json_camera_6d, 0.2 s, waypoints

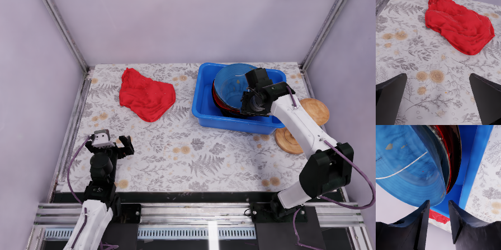R 213 -76 936, 9 4 100, -13 99 -3, 28. L -280 57 960, -7 -77 63, 98 -16 -9, 92. Camera 976, -2 -51 -86
{"right": {"position": [0.213, -0.076, 0.936], "rotation": [0.988, 0.125, -0.093, -0.129, 0.991, -0.033], "gripper": 0.028}, "left": {"position": [-0.280, 0.057, 0.960], "rotation": [-0.173, -0.614, -0.770, 0.982, -0.163, -0.091], "gripper": 0.092}}

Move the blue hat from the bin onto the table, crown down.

{"right": {"position": [0.213, -0.075, 0.957], "rotation": [0.992, 0.103, -0.080, -0.105, 0.994, -0.028], "gripper": 0.028}, "left": {"position": [-0.280, 0.057, 0.960], "rotation": [-0.173, -0.614, -0.770, 0.982, -0.163, -0.091], "gripper": 0.092}}
